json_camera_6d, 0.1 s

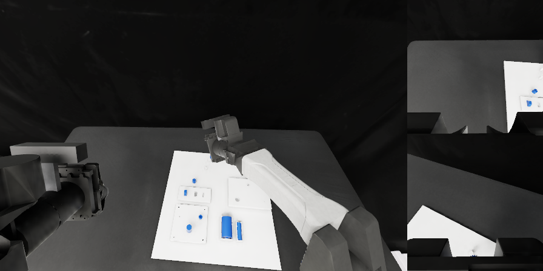R 39 76 659, -31 -4 95, 92 -27 28, 13. L -239 132 391, -5 -19 98, 100 1 6, 27. Camera 632, 4 -63 -77
{"right": {"position": [0.039, 0.076, 0.659], "rotation": [-0.249, -0.960, -0.124, 0.919, -0.275, 0.282], "gripper": 0.013}, "left": {"position": [-0.239, 0.132, 0.391], "rotation": [0.018, -0.983, -0.185, 0.998, 0.008, 0.055], "gripper": 0.027}}

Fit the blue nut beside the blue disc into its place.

{"right": {"position": [0.032, 0.075, 0.664], "rotation": [-0.249, -0.959, -0.138, 0.917, -0.279, 0.284], "gripper": 0.000}, "left": {"position": [-0.239, 0.132, 0.391], "rotation": [0.018, -0.983, -0.185, 0.998, 0.008, 0.055], "gripper": 0.027}}
